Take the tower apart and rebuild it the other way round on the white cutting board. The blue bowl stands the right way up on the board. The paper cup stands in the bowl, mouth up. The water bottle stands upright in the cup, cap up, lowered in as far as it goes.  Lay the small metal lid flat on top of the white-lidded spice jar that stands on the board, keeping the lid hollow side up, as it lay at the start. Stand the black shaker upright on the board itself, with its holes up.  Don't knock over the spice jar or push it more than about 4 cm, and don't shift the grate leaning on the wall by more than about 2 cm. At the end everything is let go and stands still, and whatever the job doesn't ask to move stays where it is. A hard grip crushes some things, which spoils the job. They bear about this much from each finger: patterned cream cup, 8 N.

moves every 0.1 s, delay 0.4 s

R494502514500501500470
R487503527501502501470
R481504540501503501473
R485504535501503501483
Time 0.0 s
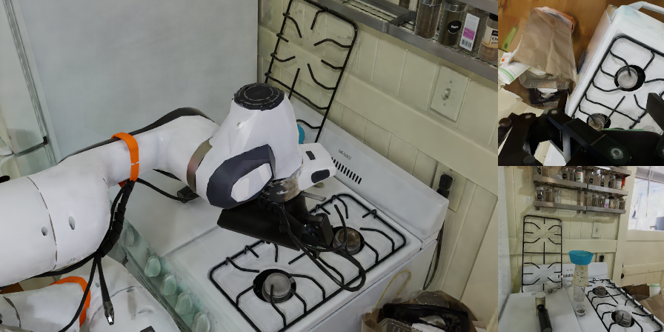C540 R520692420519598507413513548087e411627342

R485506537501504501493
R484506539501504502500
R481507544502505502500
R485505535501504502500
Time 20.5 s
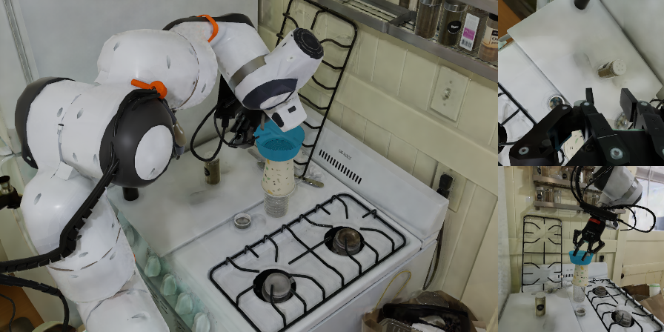C540 R490698509459586531506468595036e450606394

R534481491501491486500
R529483493501491488500
R526485494501492488500
R526486495501492489500
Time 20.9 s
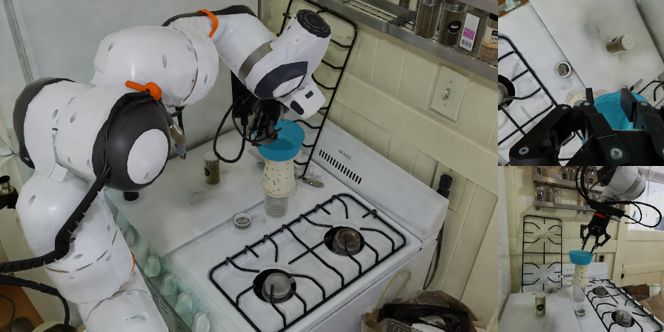C540 R504693504473592527492470595036e449606393

R524487496501493489500
R523487498501493490500
R520488500501494491500
R519489501502494492500
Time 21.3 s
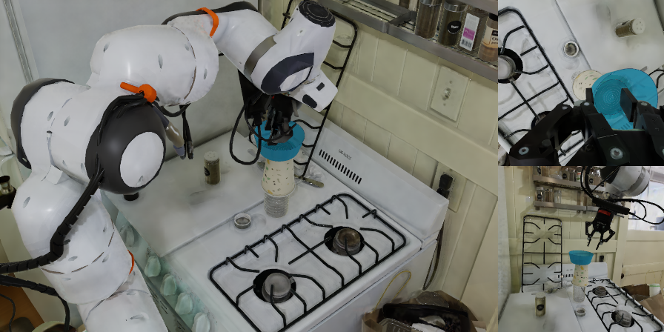C540 R511690501480595525484472595036e449606392

R518489501502494492500
R519490501502494492500
R518489501501495492500
R515490502501495493500
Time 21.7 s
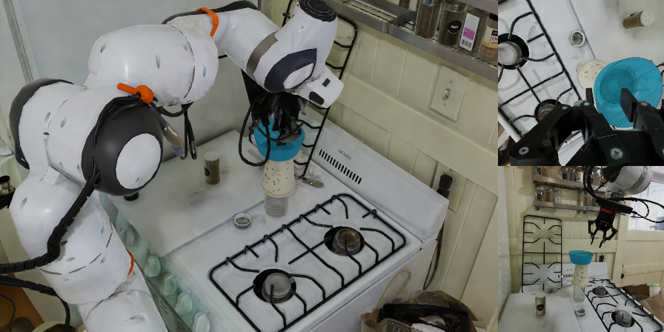C540 R516688499485596524480473594036e448606392

R512491503501495494500
R510491504502496494500
R510492504502496495500
R510492504502496495500
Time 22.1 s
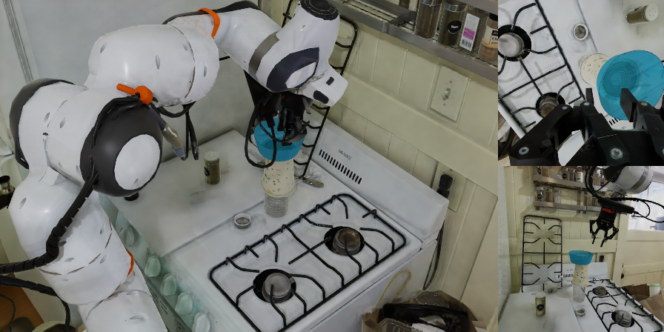C540 R518688498488596524477474594036e448606391

R509492504502496495500
R507493503501497496500
R505495503501498497500
R502497502
hold
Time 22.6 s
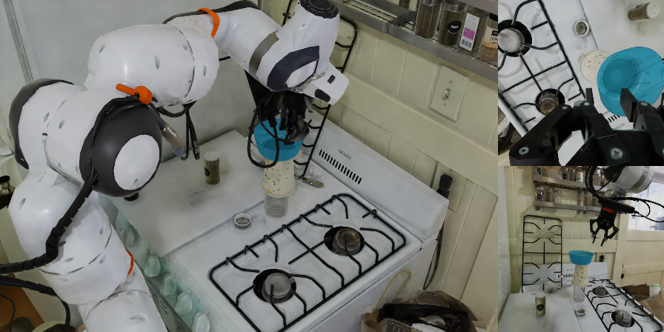C540 R520687498489596524475474593036e448606391

hold
hold
hold
R499516504
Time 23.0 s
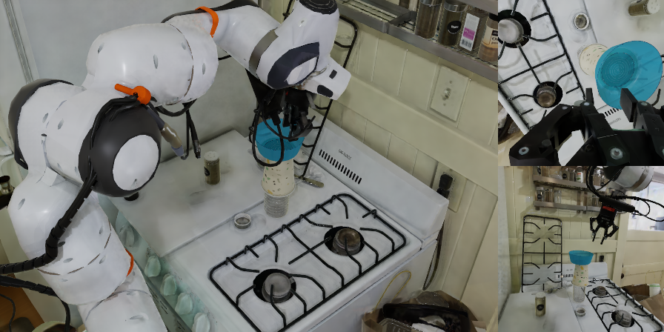C540 R521685498492596525473474592036e448606391

R499530507
R498535507
R497544509
R497547511
R497538510
R497529508
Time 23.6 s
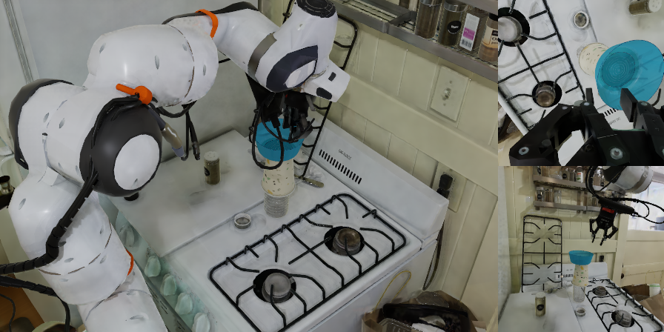C540 R521688499493596526472473592036e448606392

R498520506
R498513505
R498510504
R498508503499500501464
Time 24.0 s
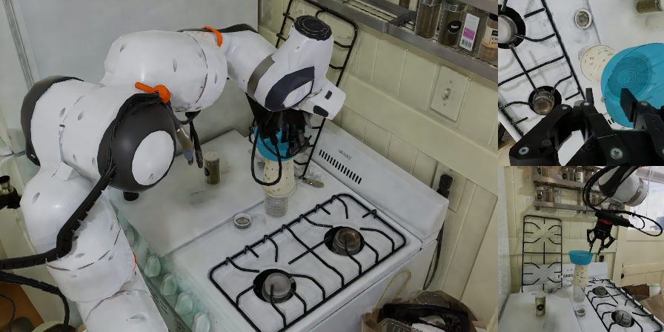C540 R521699501492596525472474592036e452606394

R498508503499501501464
R498507503499501501468
R498507503499501501478
R498506503500501501487
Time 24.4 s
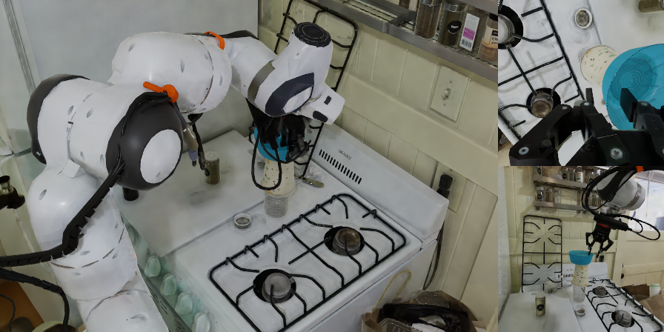C540 R521702502492596525472474592034e453606395

R498506503500501501495
R498485502
R498464501
R498464501
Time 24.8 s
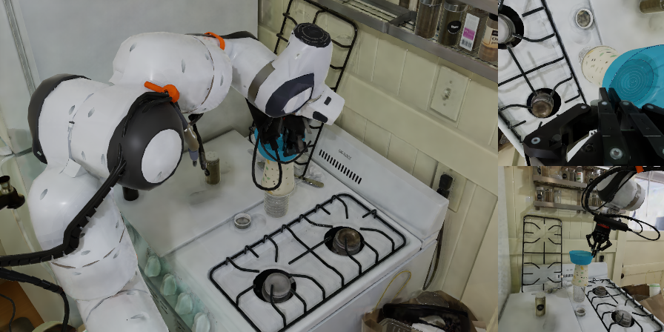C540 R521702502492597525471474592005e454606395

R498470498
R499481495
R499490493
R499493493
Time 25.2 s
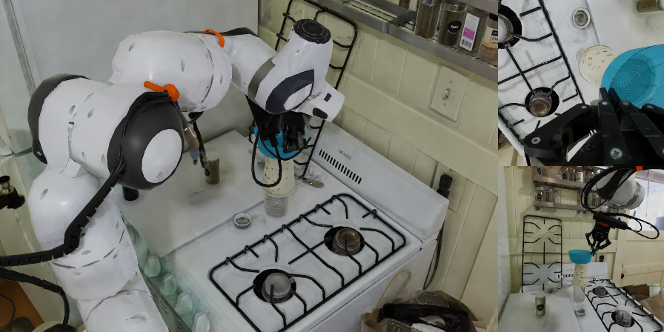C540 R521699504492596526472473592005e453606395

R499493493
R500493494
R500493495
R500496497
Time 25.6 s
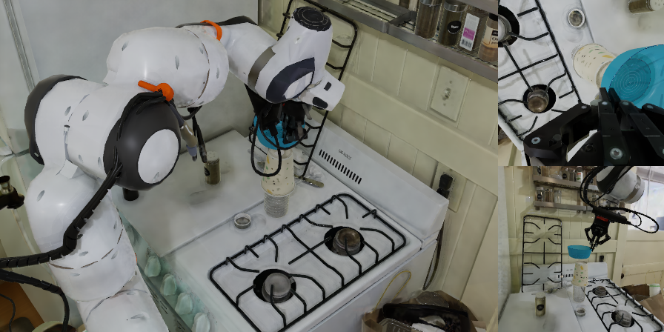C540 R520695504492596526472473592005e453606394

R500498499
hold
hold
hold
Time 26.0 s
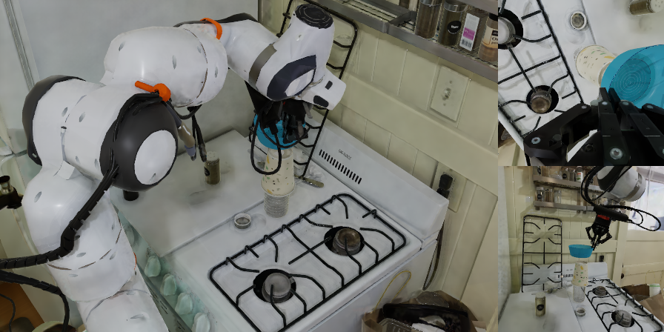C540 R520694503492596525472474592005e452606394

hold
hold
hold
hold
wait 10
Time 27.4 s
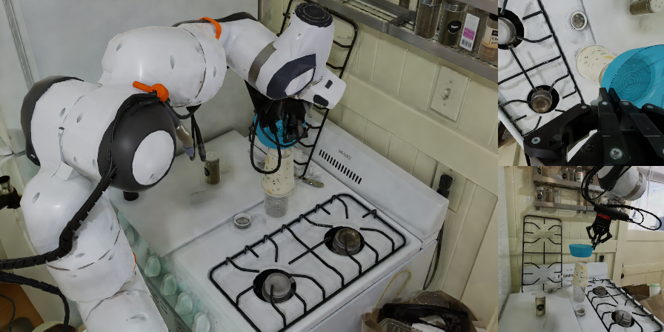C540 R520693503492596525473474593004e451606394

R485497502500495500496
R470495504500490500496
R458493505500486500496
R449495504500483500496
R446499502501482500496
R448502499502482500496
R451511496502482500496
R453518494501482500496
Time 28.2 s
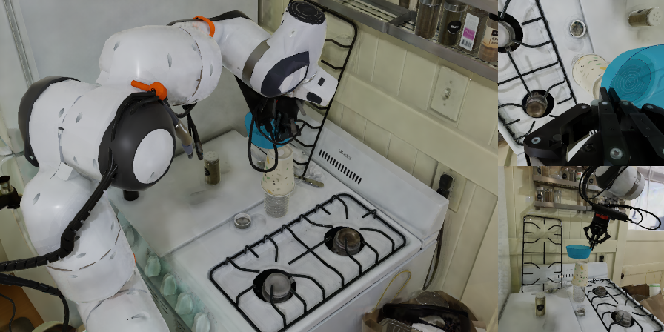C540 R514693504489597523465475590004e451606393

R456522494501483500496
R460528495502483500496
R464532496503484500496
R467534496503485499496
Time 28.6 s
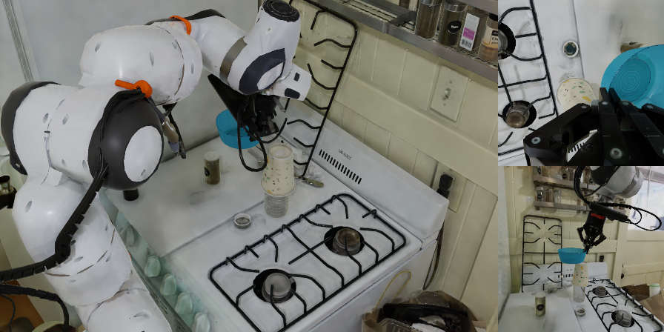C540 R500695506485597520450475583004e447606392

R470537496503485499496
R471539497503486499496
R473540498503486500496
R474542499503486501496
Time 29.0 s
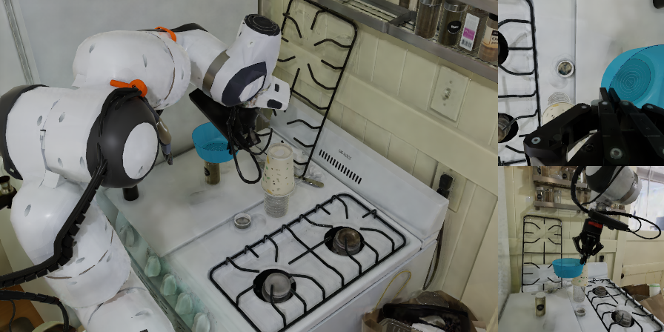C540 R488704504481597516437476574004e445606392

R474543500503486501496
R475543500503487501496
R476544501503488501496
R477544501503488501496
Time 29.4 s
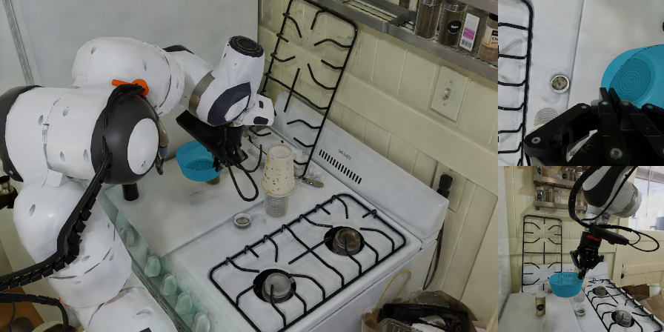C540 R480716502480597514427476564004e445606393

R480539501503490501496
R485537502503493501496
R490534503503495501496
R494530503503497500496
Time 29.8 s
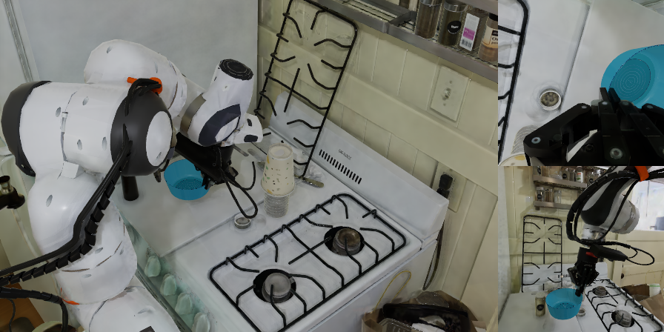C540 R473728501478597511420476554004e449607396

R496522503502498500496
R497518503
R498515503
R498514502
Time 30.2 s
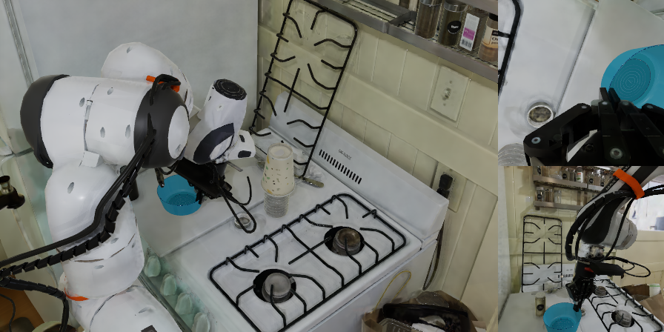C540 R469739501477597510416475548004e453608401

R499513501502498499496
R499512501502498499496
R499512501502498499496
R499512501
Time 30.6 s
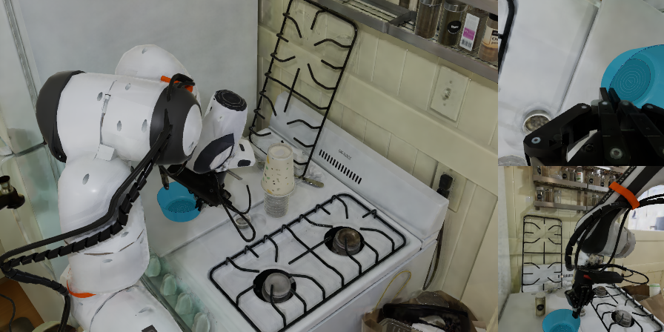C540 R469745501476596511417474549004e457609405

R499510501
R499507501
R500504500501498498496
R500502500501498498496
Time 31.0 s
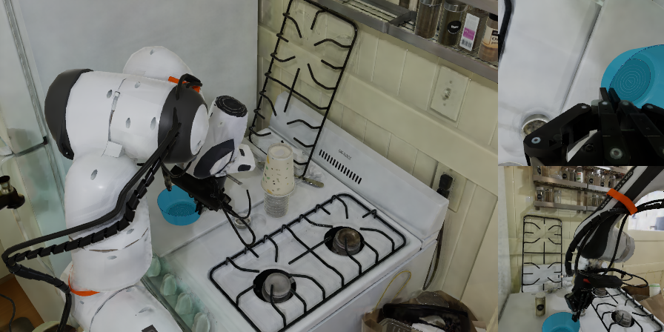C540 R469748501475596511417473548004e459610407

R500502500501498498496
hold
R500502499
R500502499
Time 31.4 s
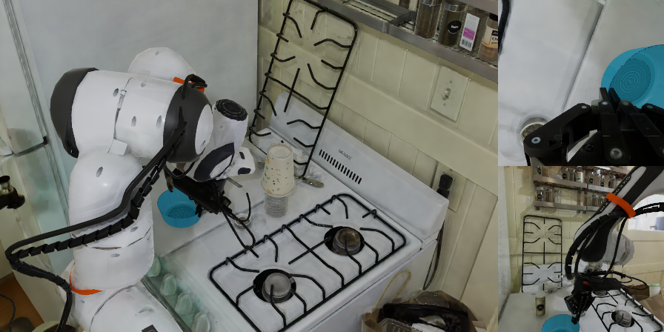C540 R468750501475596511417473548004e460610408

R500502498
R500501498
R500501498500500500522
R500500498500500500522
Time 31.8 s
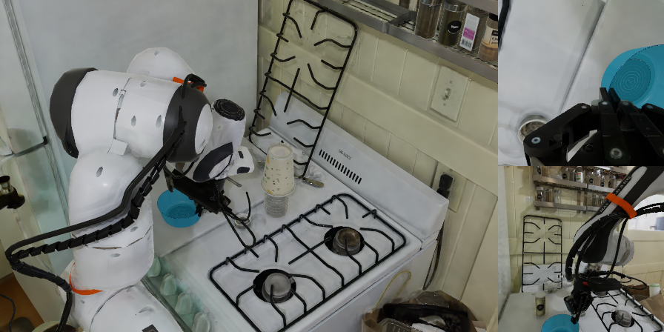C540 R468750502476596512416474547004e460610408

R505481496500500500520
R510460496501500500511
R523448495507497500500
R532440494513495500500
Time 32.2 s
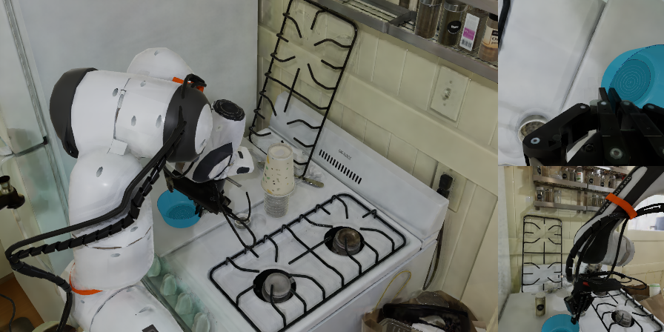C540 R468750502477597512415474546006e460610408

R539447492519492499500
R540457489522490499500
R538467488523489499500
R537472490524488499500
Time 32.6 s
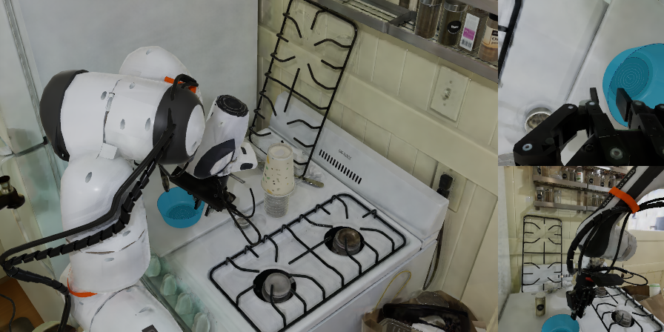C540 R472745501477596514414473544027e457609404

R535475494525488499540
R533476497526488499540
R530478500526488499540
R529478502527488499540
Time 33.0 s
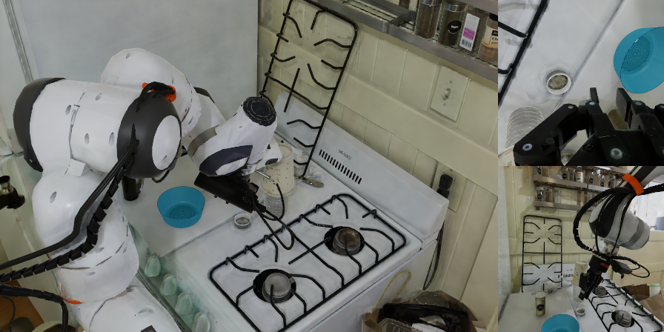C540 R485734499476592532410466528027e451607396

R528479505527487499540
R528481506527487500530
R529484509528487500521
R531485512528488500512
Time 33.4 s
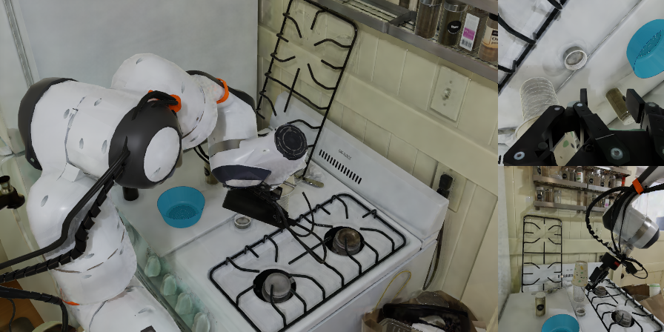C540 R496730497473582550407464509053e453606394

R533486514529488500500
R534486516529488500500
R535487516529488499500
R537487516529489499500
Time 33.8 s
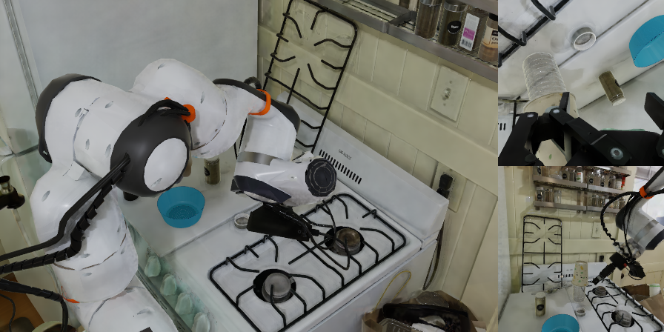C540 R503727495466569564407465487086e457607394

R537488516530489499500
R537488516530489499500
R530489515523493500500
R529490514521493500500
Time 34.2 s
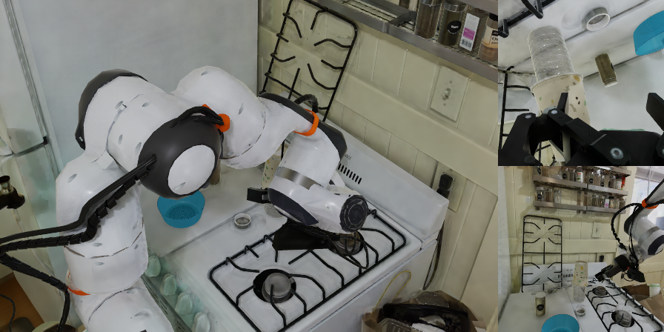C540 R510726496457552574410471467087e468609398

R526488514520493499500
R525486513520493499500
R522487511516495500500
R521488508514496500500
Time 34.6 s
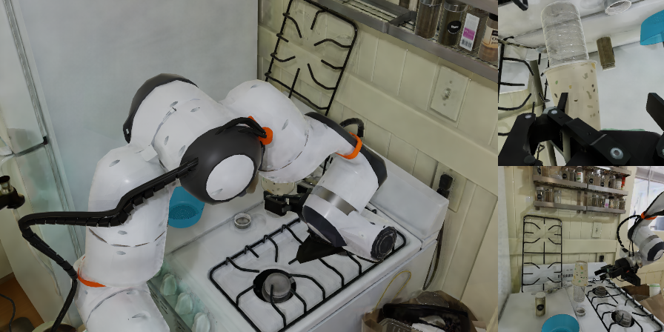C540 R517726497449534579414481453087e481615402

R519488507514496500500
R518487506514495499500
R519487505514495499500
R519488504514494499500
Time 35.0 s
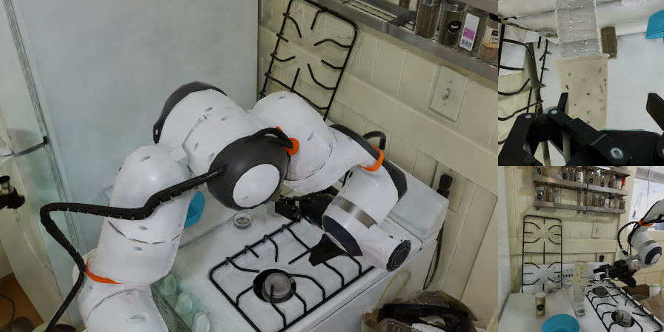C540 R521725499444524580417488445087e490620405

R516488503512495499500
R513489503509496500500
R510489503507497500500
R508488503506498500500
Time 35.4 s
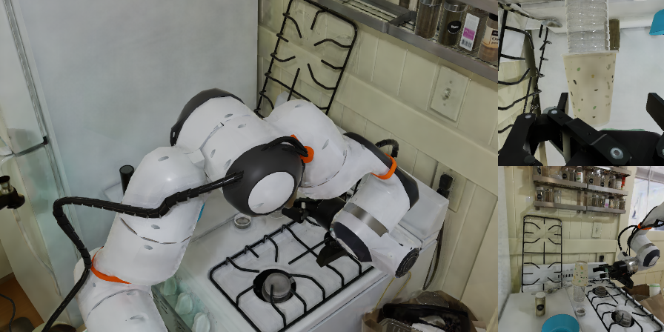C540 R524725500442516579419494442087e495624407

R507487502505498500500
R507486502505499500500
R506489501504499500500
R504493500
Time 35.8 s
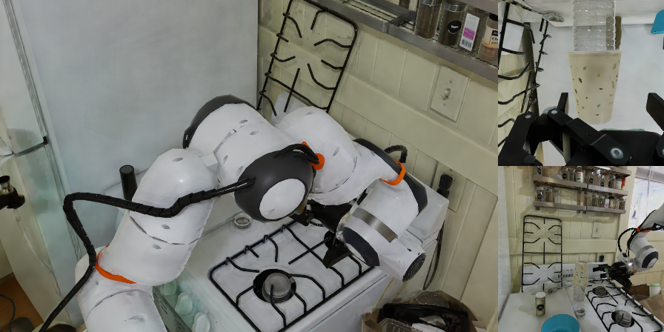C540 R526725500440512579420497440087e499627407

R502498500
R500500501
R498501501
R498501501
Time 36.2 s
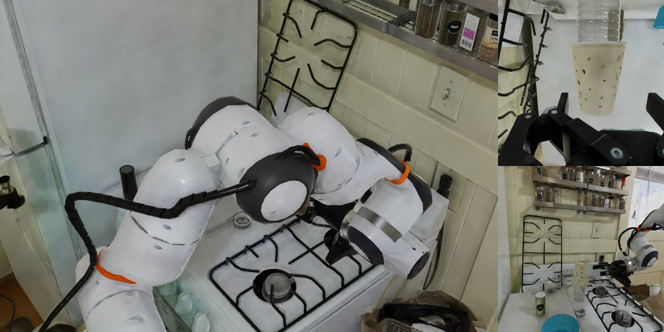C540 R528722500439510579421499439087e500627407

hold
hold
hold
hold
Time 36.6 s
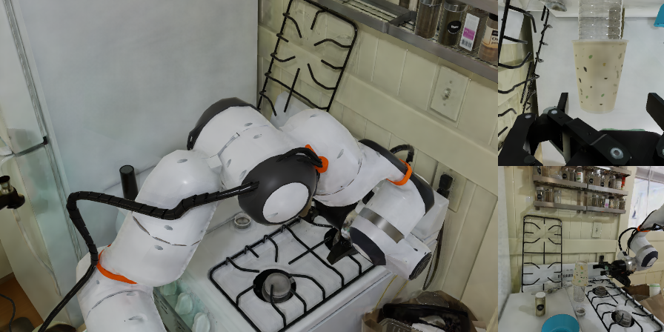C540 R528722500438509578421500438087e500628407

R492503512
R483506523
R480508528
R477510534
R476509537
R476508536499503499500
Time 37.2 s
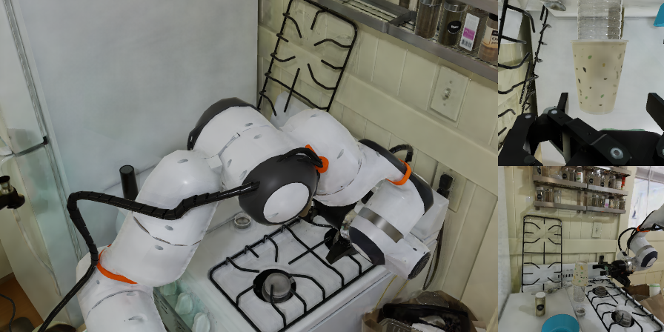C540 R527722501438508578422500438087e500628408

R478507533499503499500
R483506526499503499500
R488509520499504500493
R492512515499504500493
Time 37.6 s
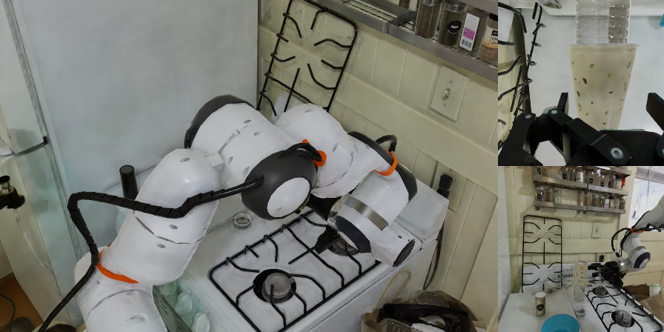C540 R520723510436508577423500436087e499629411

R496512510499504500495
R499514505499504500500
R502514503499504500500
R503514502499504500500
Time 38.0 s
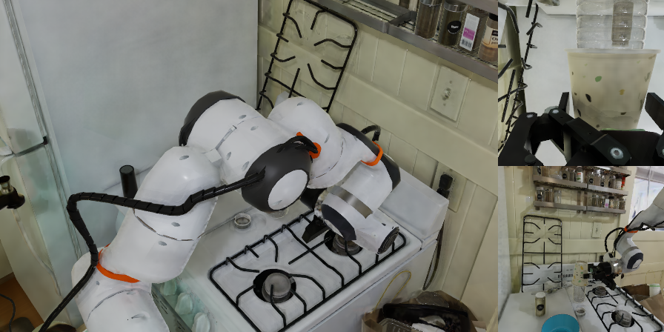C540 R514724518436508576423500436083e498629414

R504513501499503500500
R505513500499503499500
R506513500499503499500
R507511500499503499500
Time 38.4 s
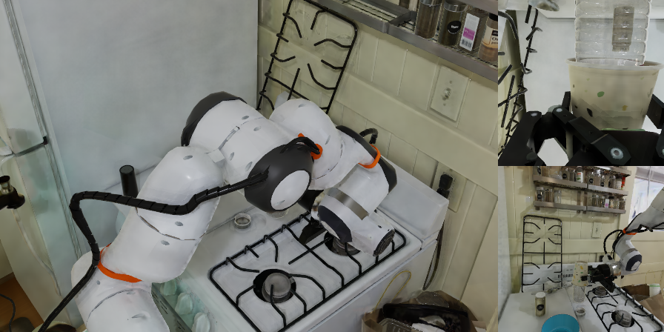C540 R513727518436508577423500436080e499630415

R506510500499503500500
R505509501499503500500
R504509501
R503509501
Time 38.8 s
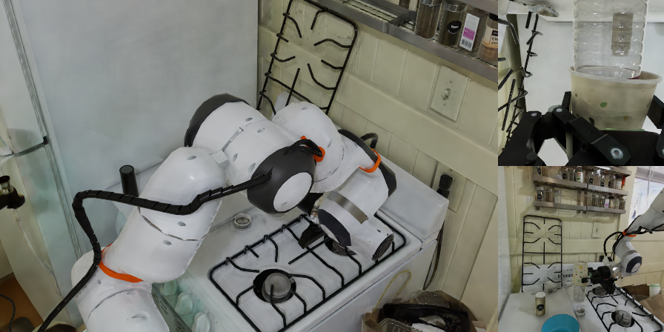C540 R513729518437508577423500436081e500631415

R503509502
R503508501
R502507501
R500507501
R499506501
